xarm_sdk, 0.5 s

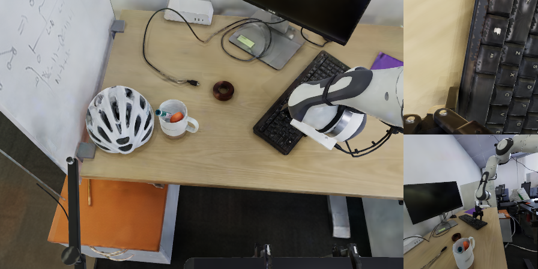R 613 -62 21, 14 24 -96, 50 82 28, 87. Camera 101 256 965, 46 -1 -89, -2 -100 1
arm.set_servo_cartesian([613.2, -62.3, 21.0, 163.8, -0.2, 148.9])
arm.set_gripper_position(849)

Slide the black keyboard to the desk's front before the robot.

arm.set_servo_cartesian([611.3, -13.6, 21.2, 163.2, -0.2, 143.8])
arm.set_gripper_position(850)
